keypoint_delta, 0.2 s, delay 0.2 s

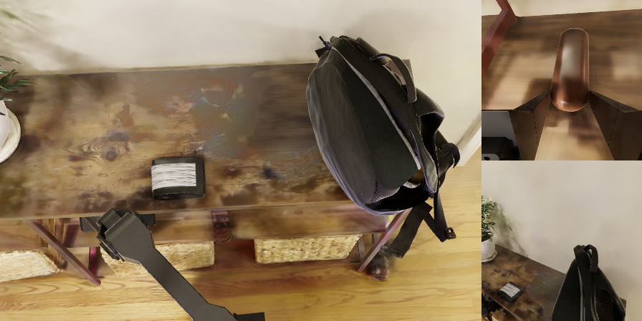R -324 1504 524, -16 70 70, 99 10 13, 46. Camera 1530, 0 92 40, 100 0 0

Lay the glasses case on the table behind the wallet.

R507489490537496512447487502
